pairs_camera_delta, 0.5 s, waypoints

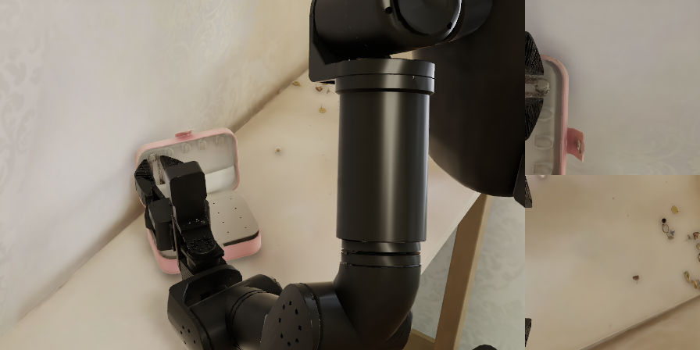R 355 -110 1492, -37 39 84, 75 -41 52, 92. L -162 -17 1347, -34 -59 73, 94 -22 26, 19. Camera 964, 0 -77 -64

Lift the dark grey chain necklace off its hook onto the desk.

L: position x=+1 y=-3 z=-4 rotation rx=-0.1 ry=+0.0 rz=+0.0 grip=-3
